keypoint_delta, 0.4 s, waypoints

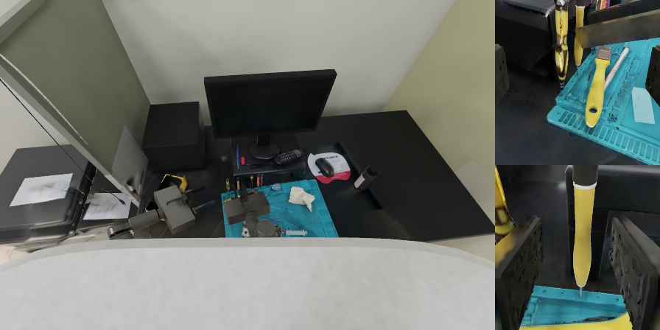R -40 820 441, -26 38 89, 96 -1 29, 33. L -165 775 378, 78 32 55, 58 -1 -82, 69. Base. Camera 909, 0 83 56, 100 0 0

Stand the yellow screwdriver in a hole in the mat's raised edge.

R503497488496500499505499502 L500500500503500496497500504 B500500500
